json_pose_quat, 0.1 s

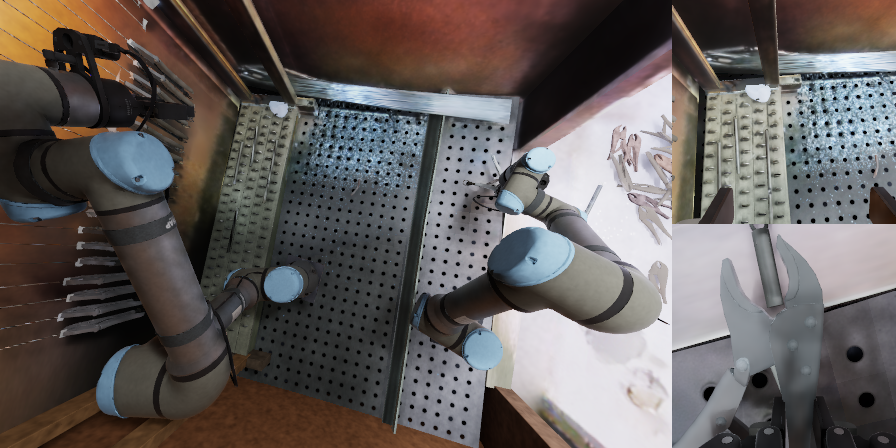R 566 -361 109, -1 -14 -99, -99 17 -2, 21. L 370 546 718, 48 0 -88, 2 -100 1, 87. Camera 186 61 1165, 7 17 -98, 27 -95 -14
{"right": {"position": [0.566, -0.361, 0.109], "rotation": [0.047, 0.643, -0.763, 0.050], "gripper": 0.021}, "left": {"position": [0.370, 0.546, 0.718], "rotation": [0.001, 0.969, 0.010, 0.247], "gripper": 0.087}}

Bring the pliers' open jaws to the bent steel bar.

{"right": {"position": [0.566, -0.361, 0.126], "rotation": [0.046, 0.643, -0.763, 0.051], "gripper": 0.000}}
